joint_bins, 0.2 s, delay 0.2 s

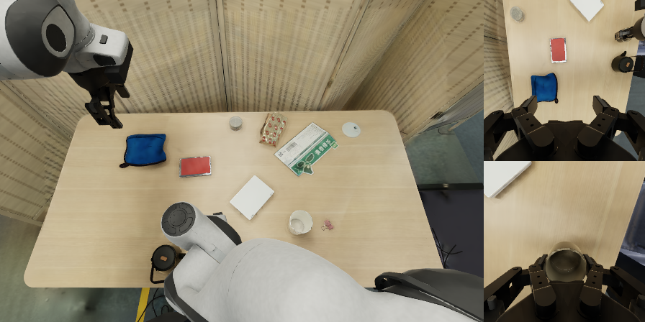R joints 31 9 17 -146 -3 154 88, 297 93 78, -2 0 -100, -99 -14 2, 53. L joints 1 2 -1 -99 0 100 46, 570 246 411, -1 0 -100, -100 2 1, 85. Camera 198 -36 872, 43 0 -90, -4 -100 -2

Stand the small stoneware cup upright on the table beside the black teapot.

131 134 125 129 124 133 132 38 128 129 128 129 128 127 128 255
